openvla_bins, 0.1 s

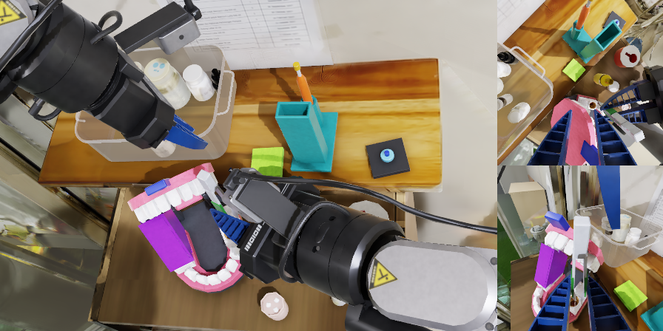R -28 52 719, -67 -20 72, 52 -82 25, 18. L -70 -34 696, 59 37 72, 51 52 -69, 30. Camera 717, -28 -44 -85

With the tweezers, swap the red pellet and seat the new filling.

126 129 129 128 128 126 35 129 130 129 127 127 129 74
